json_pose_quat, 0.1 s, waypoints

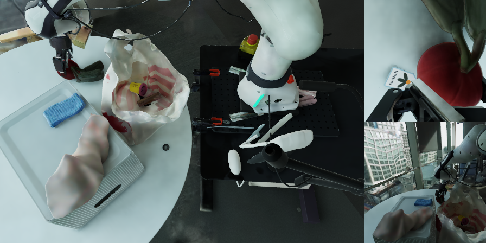R 744 -64 32, 16 27 -95, -10 96 25, 67. Camera 243 514 777, 3 -45 -89, -100 -7 0
{"arm": {"position": [0.744, -0.064, 0.032], "rotation": [0.088, -0.037, 0.987, 0.132], "gripper": 0.067}}

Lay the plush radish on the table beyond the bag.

{"arm": {"position": [0.750, -0.063, 0.033], "rotation": [0.099, -0.036, 0.985, 0.135], "gripper": 0.088}}
